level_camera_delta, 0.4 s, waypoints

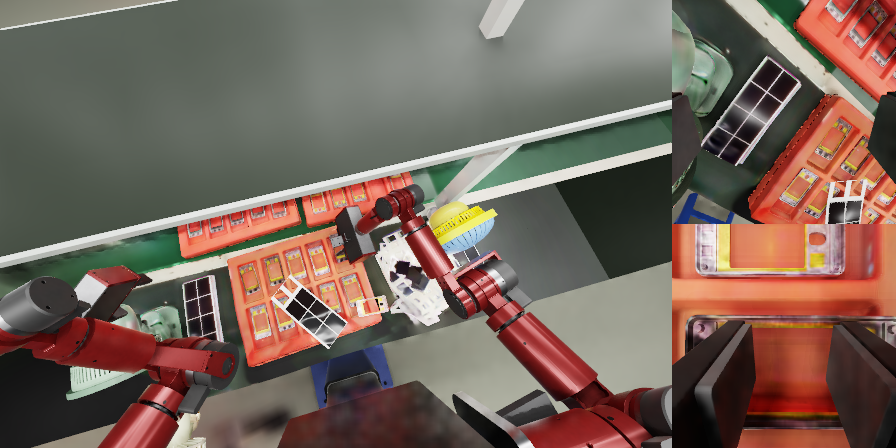R 12 815 189, -38 91 -12, -31 0 95, 32. L -460 605 29, -8 96 26, 57 -17 81, 78. Camera 904, 0 95 31, 100 0 0

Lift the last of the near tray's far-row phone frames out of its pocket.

R501499497500507500506
